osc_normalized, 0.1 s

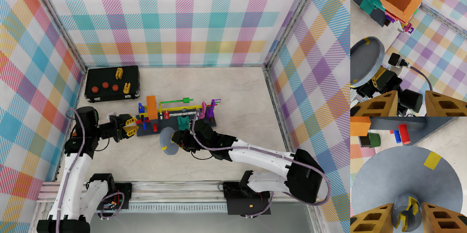R 184 9 152, 32 75 -58, -16 -56 -81, 26. L 211 163 259, 42 -85 -31, 59 0 81, 26. Camera -163 1 960, 50 1 -87, -1 -100 -1

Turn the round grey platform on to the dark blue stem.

[0.027, 0.041, 0.094, 0.158, -0.026, -0.001, 1.00, -0.015, -0.021, 0.032, -0.043, -0.085, -0.024, 0.44]
